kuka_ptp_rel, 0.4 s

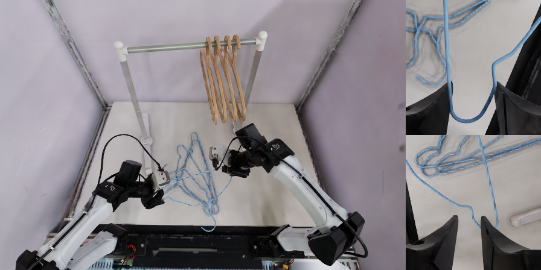R joints 33 78 80 -66 -22 -52, 230 -115 234, 15 53 -83, 99 -4 16, 28. L joints -22 53 34 -38 33 33, 169 156 117, 23 -69 -69, -92 -39 8, 49. Camera -116 -4 958, 57 0 -82, 1 -100 1

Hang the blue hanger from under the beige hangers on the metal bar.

R: PTP_REL {A1 -6.79, A2 -3.59, A3 -4.92, A4 1.89, A5 -3.09, A6 1.01}
R: GRIP(28.2)
L: PTP_REL {A1 10.67, A2 5.04, A3 2.28, A4 2.65, A5 9.63, A6 -9.07}
L: GRIP(7.6)
